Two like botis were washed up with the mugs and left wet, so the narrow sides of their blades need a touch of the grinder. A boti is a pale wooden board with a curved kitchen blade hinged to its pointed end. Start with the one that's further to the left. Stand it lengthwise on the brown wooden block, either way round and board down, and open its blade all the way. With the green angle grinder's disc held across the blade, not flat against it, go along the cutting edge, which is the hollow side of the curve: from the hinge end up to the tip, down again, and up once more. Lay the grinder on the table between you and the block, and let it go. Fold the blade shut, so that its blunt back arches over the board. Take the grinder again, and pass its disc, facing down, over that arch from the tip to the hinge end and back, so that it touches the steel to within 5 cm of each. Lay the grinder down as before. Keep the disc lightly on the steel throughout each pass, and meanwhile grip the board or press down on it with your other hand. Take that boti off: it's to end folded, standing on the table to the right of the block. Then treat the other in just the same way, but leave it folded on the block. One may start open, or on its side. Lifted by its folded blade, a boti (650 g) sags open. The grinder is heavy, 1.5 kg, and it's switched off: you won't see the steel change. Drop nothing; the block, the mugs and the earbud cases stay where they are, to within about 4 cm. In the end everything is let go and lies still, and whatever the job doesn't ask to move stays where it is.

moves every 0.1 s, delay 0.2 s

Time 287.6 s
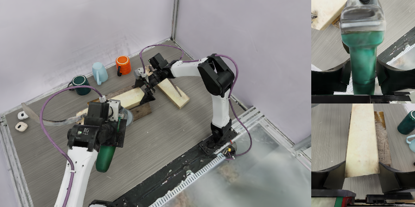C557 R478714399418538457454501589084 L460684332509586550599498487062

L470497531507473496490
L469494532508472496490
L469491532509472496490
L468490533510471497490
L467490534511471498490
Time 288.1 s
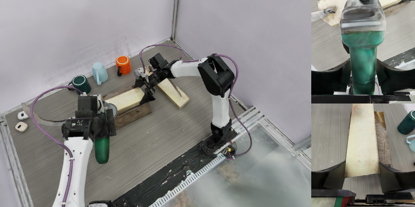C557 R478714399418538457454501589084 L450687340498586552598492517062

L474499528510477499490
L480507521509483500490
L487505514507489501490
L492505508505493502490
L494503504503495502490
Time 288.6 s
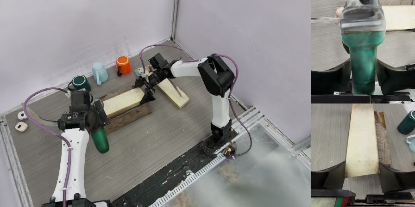C557 R478714399418538457454501589084 L440689350486583554589486544062

L494502503503496503490
L494501503503496503490
L494501503503496503490
L494500503503497503490
L495497504504497503490
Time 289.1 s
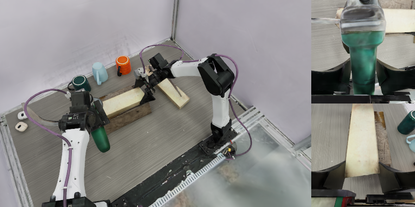C557 R478714399418538457454501589084 L440690350485583554588485546062

L496494506505499502490
L498491507506499502490
L499490508506500501490
L499490508506500501490
L499491508506500501490
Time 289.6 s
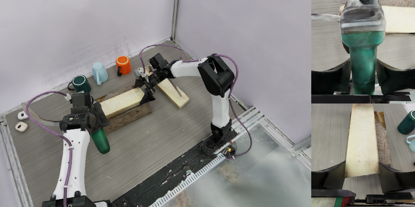C557 R478714399418538457454501589084 L439693349483584552587488549062

L500491508506501501490
L499495509509502500490
L497500510512502500490
L499508507509502499490
L500513505504501498490
L491508497499501501490
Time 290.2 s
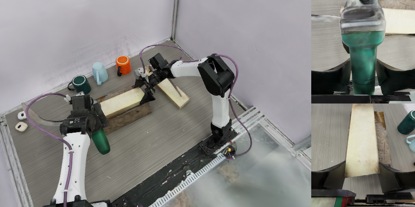C557 R478714399418538457454501589084 L439693349482581555586486548062

L482505488496501504490
L471504481494500509490
L462503476492499514490
L454503473490498521490
L450503472489497527490
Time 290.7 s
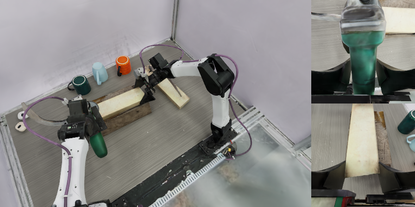C557 R478714399418538457454502589084 L436694347481580557587487547062

L447499471488497531490
L444494471487497533490
L442483471487497534490
L441473471487495536490
L440459472488492539490
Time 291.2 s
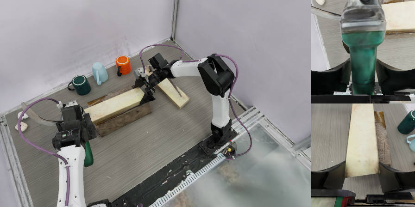C557 R478714399418538457454502589084 L423692338462577551588514545062

L441446472489490540490
L448440476490490540490
L451432478491489540490
L457430483492489536490
L463430487494489531490
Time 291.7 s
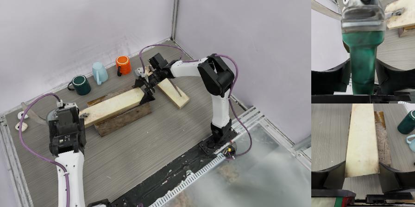C557 R478714399418538457454502589084 L412685331443568546582545536062

L467431491496488526490
L471436494496488522490
L473442495496488520490
L474447497495488518490
L476453497495489517490
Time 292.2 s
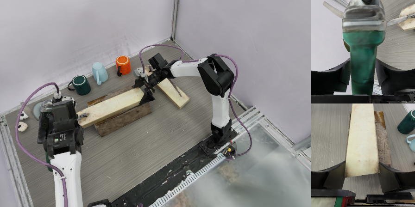C557 R477714399418538457454502589084 L407667329431557545572562532062

L477456497495489516490
L485483500498491509490
L492508503501493503490
L494524504503494500490
L496533505504495498490
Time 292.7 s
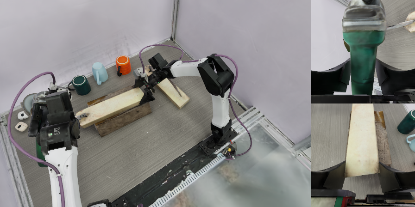C557 R477714399418538457454502589084 L405657329428554543568567531062

L497541506502495497490
L498548506500496494490
L502557507499497490490
L505555510502497487490
L510545516509496481490
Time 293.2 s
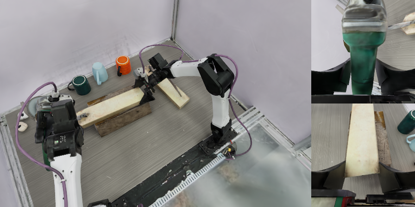C557 R477714399418538457454502589084 L407669329429555544570562535062

L515536523515494477490
L520532530517493474490
L524535535516494473490
L531532539514496472490
L537530542513497471490
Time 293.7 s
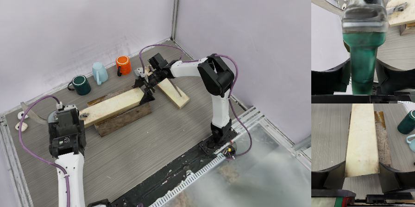C557 R477714399418538457454502589084 L414687330446571545584539539062

L540516546514498471490
L543502550516499472490
L542496548515500472490
L541491547514501472490
L535490545512501478490
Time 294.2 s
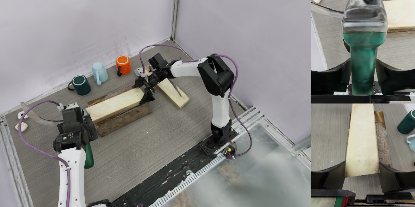C557 R477714399418538457454501589084 L426694338467578553588505547062

L530491545511500485490
L525494542510500491490
L522497541509499494490
L499490520506500501490
L476485499502500508490
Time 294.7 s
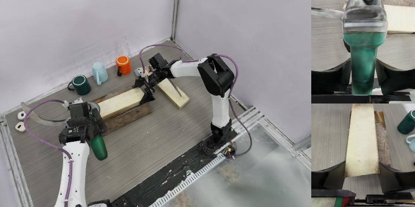C557 R477714399418538457454501589084 L438695346481579558587486548062

L459489486497499515490
L447493476494497522490
L440492472492496530490
L437493471489496536490
L437489469486497539490
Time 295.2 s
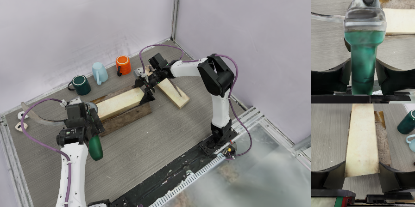C557 R478714399418538457454501589084 L434693345477577559588490546062

L437482468484497540490
L439460471486496541490
L434442469489491545490
L440431471489490546490
L447423475489490546490
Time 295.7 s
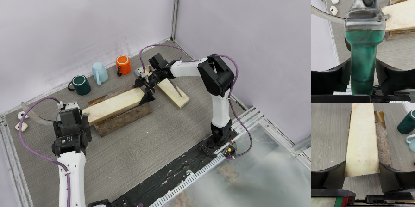C557 R478714399418538457454501589084 L417689335451570552586530541062

L455423484490490538490
L464426492492490530490
L468425494495489524490
L471428497496489521490
L473434498496489520490
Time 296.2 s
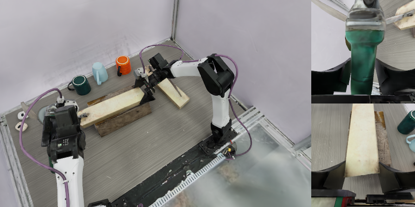C557 R478714399418538457454501589084 L408672329433557548574560531062

L474439498495489519490
L475445499496489516490
L476449500498489513490
L498471505498492507490
L521494511497495502490
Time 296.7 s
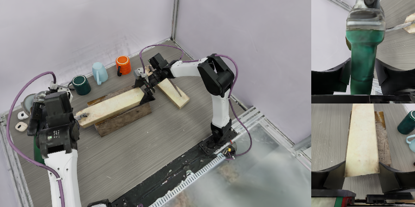C557 R478714399418538457454501589084 L405653330428551547567568530062

L538511515495499499490
L548521522494503496490
L529515518495500498490
L507505510498494502490
L490495503500490505490
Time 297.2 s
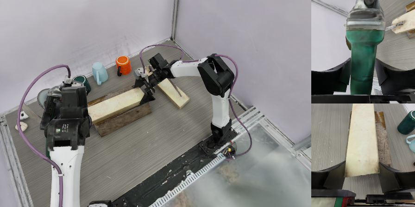C557 R478714399418538457454501589084 L419652334435555552572565522062

L484490500500489508490
L484490500500490508490
L484490501499490509490
L484491501499491509490
L486493499499491509490
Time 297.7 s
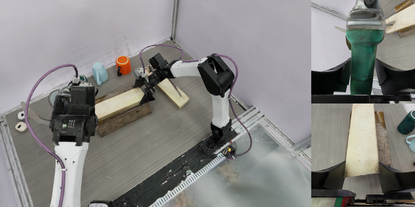C557 R478714399418538457454501589084 L423654335438558552576562521062

L488494496499493508490
L490493494500494507490
L491492494500495506490
L493494495500496505490
L495495497500497503490
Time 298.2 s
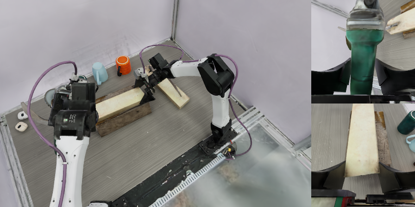C557 R478714399418538457454501589084 L421654337433556549572565524062

L497497498
L499498499
hold
hold
L500502500
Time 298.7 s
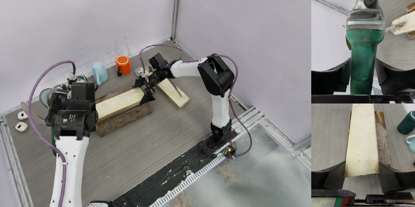C557 R478714399418538457454501589084 L419652336429553547569568527062

L500502500
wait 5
L522513488499508492490
L543524477499515485490
L559532473499521479490
L570537472500527475490
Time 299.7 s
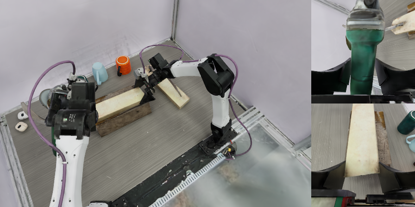C557 R478714399418538457454501589084 L420653335430554547569567526062

L575540493504533472490
L577542517508537470490
L579546532509540469490
L584545542511543468490
L586540544513545468490
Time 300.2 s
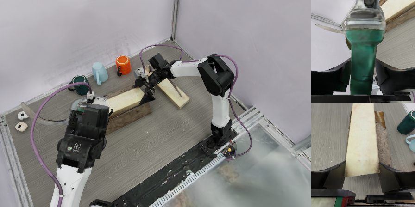C557 R478714399418538457454501589084 L439663328458564564587550507062

L587532541515546467490
L589524537517547466490
L589517534519547465490
L590518532519548464490
L593519530518550463490
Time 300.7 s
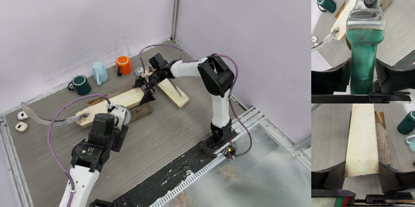C557 R478714399418538457454501589084 L457687336498572569594525477062

L589517525518549464490
L586516522518548465490
L575517517518542469490
L565516512518536473490
L554514507518530477490
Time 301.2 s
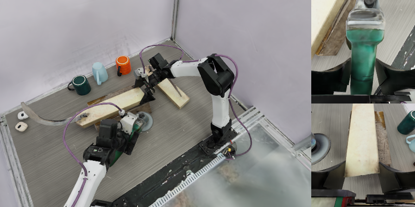C557 R478714399418538457454501589084 L472709342533569565588503452062

L547513505517526479490
L544509501515524480490
L544505498514524480490
L544497496513524480490
L544492495512524479490
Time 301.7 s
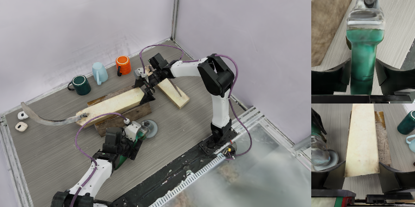C557 R478714399418538457454501589084 L475729343539568563585499448062

L543490494511524480490
L543490492509524480490
L541495486506523480490
L540500480502523481490
L538507472498522482490
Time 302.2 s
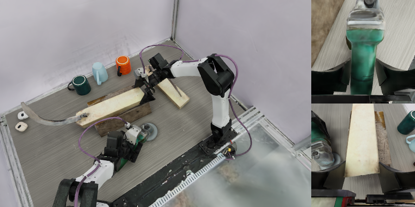C557 R478714399418538457454501589084 L475735343539567563585499448062

L536515464493521483490
L533521455488520484490
L531528447483520485490
L526541429473518487527
L521555411464517489527
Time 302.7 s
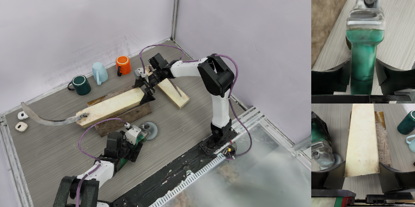C557 R478714399418538457454501589084 L475736344540565565585500448062

L522539413463516489526
L522526410461516489500
L522506411460516489500
L522490414462515488500
L516490422467509483500
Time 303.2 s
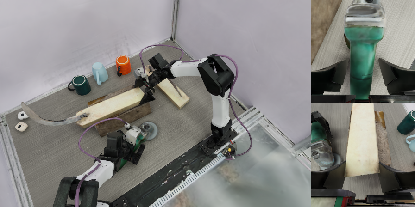C557 R478714399418538457454501589084 L475736342539568562585499448088

L510498426470502479500
L500518432475495473500
L498530442482491468500
L497540446484490466500
L500546448485491464500
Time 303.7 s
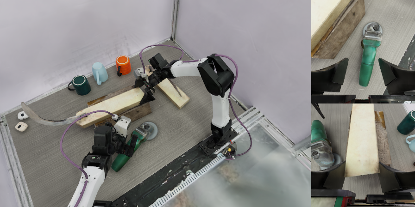C557 R478714399418538457454501589084 L466711344533557575592498461088

L502540456488492464500
L504538462491493463500
L504539467492493463496
L504542471493493462500
L501547474493491462495
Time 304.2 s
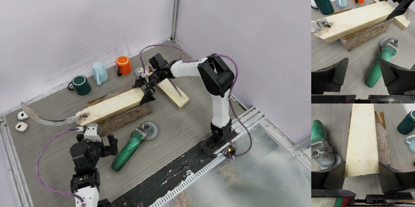C557 R478714399418538457454501589084 L445706342508536593598482498088

L497551477493489462500
L492545483496488466500
L485538488499486469500
L481530492502485472500
L477527494504485474500
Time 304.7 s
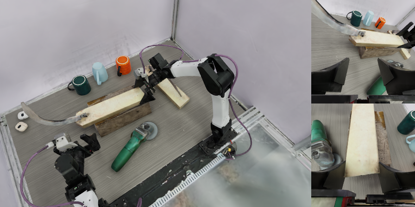C557 R478714399418538457454501589084 L423699340476517596587460529083

L473522500504489477500
L469516507504492480500
L470514516501500485500
L475518523498507489500
L496538521492514488500
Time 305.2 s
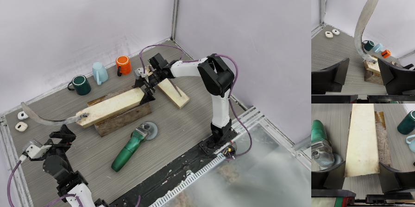C557 R478714399418538457454501589084 L401687339444499583569445546083

L516556516487518486500
L532568512484521484500
L536573512483521483500
L536575512482521482500
L535576512482521482500
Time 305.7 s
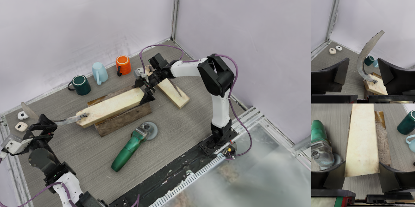C557 R478714399418538457454501589084 L385672342435484575567442546083

L535576512481521482500
L534572511482520483500
L533558510485519486500
L530540509489517489500
L525525509493516493500
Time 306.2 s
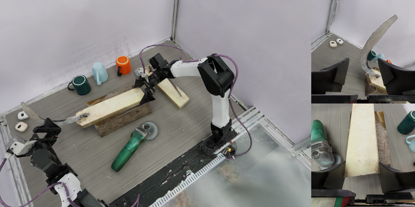C557 R478714399418538457454501589084 L387683342437495578564440548083

L520515508495513495500
L517510507497511497500
L513506506498509498500
L509502504499506499500
L505500502500504500500
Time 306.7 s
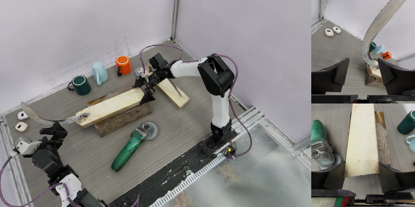C557 R478714399418538457454501589084 L392691343445505583564439546083

L503498502
L500497501
L499497500
L498497499
L498497500
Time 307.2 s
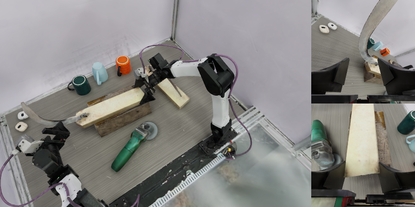C557 R478714399418538457454501589084 L394692344450507586566438543083

L498497500
L498497500
L498497500
L499497500
L498497500
L491498515
L483499530500501501500
L479498539
L479491541502501503500
L492478531502501508500
L504470525500501512500
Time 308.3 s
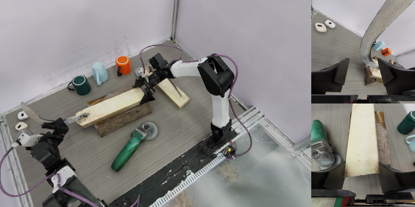C557 R478714399418538457454501589084 L391695351452511587565438544083

L520460522496503518500
L530454521492503522500
L537453519489504527500
L544449522489507531500
R498499498 L554450527490512534500
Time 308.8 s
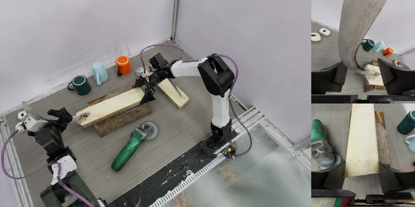C557 R478714399418538457454500589084 L394690362452510587574450546083

R497499497 L562456531490515534500
R497499497 L568468533490516533500
R497499497 L570479532489516533500
R497499497 L569495531488516532500
R497500497 L566508530486515532500
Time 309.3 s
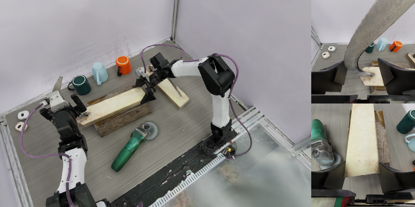C557 R479714400418538457454500589084 L409676371454504589588491546084

R497499497 L560522529486512532500
R497499497 L558532528485512532500
R497499498 L554543526485511532500
R497500498 L549551522484510533500
R497499498 L540560518484509534500
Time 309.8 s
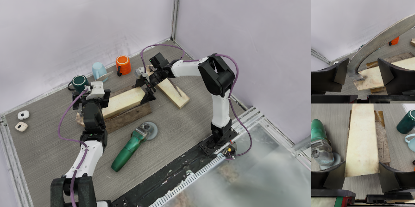C557 R479714400418538457454500589084 L432676382467498594589533532083

R498500499 L534566513485508534500
R498500499 L524568508486506532500
R498500499 L517568504486504530500
R498499499 L506547499488502521500
R498499499 L501531495488500512500
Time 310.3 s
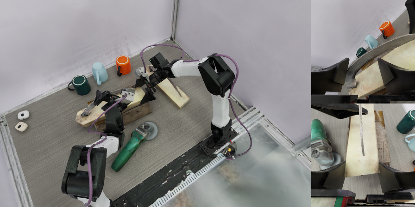C557 R479714400418538457454500589084 L448690390480495598571568518083

R498499499 L498517491486499506500
R498500499 L497502489487499503500
L501501470487499501500
L506499452490499500500
R498499499 L512500440490501497500
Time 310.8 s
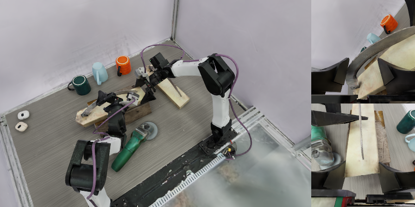C557 R479714400418538457454500589084 L448693390480497598560579515083

R498500499 L517501438489502494500
L517503450483505488500
L517510459476507484500
L518520467470509482500
L523526470466511481500
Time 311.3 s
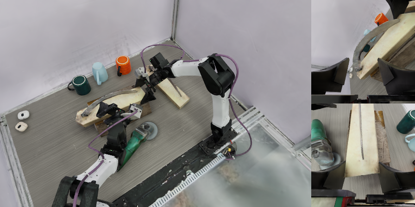C557 R479714400418538457454500589084 L454688370485506599564577505083

R498494501 L525528469464513480500
R497489502 L526527466464514479500
R497487501500500500514 L526524463464514478500
R497486500500500500506 L525521461465513478500
R496476500500499501505 L527519460465513477500
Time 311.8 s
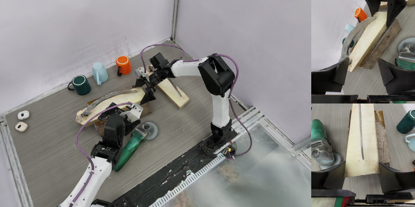C557 R479714400418539458454501589084 L461691362502538592577559474083

R496466500 L528519458466514477500
R498460502501499503500 L528526458465514477505
R500454502501498505500 L529535457464514477505
R505453502501497508500 L525547463470512481505
R509451505502496510500 L521553469477509484500
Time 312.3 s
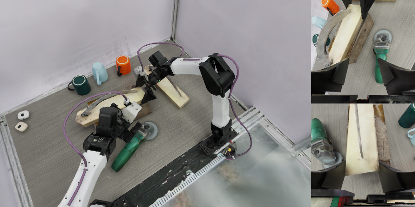C557 R480714400421545459457506590088 L469695353527563573581527447085

R511453506503495513500 L514557477485506489500
R511455506504494514500 L510560484490503492500
R502455503505493516500 L507538493496501494500
R494454500505492518500 L505515500500500495500
R487452498506492519500 L505498504502500495500
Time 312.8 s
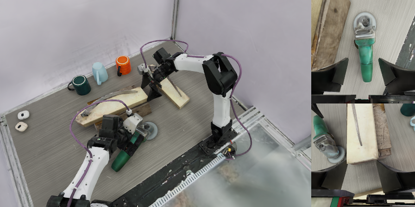C557 R488714403423550461462513591088 L473717344540575552578502437088

R484451498506492519500 L504495503501500495500
R483451499506492520500 L504498498499500496500
R483451499506493520500 L503499496498500496500
R484454498505493519500 L502500496498500497500
R487464496502494516500 L501500497
